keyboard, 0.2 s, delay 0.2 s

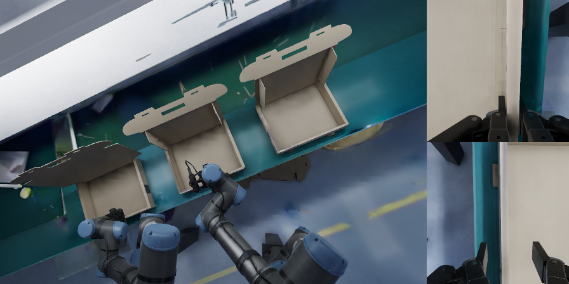R -236 1212 87, -22 98 -1, -36 -7 93, 50. L -733 1282 -114, -3 100 6, 36 7 -93, 13. Camera 1323, -17 96 22, 98 18 0

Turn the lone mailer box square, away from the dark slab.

L> d1 r1 z32
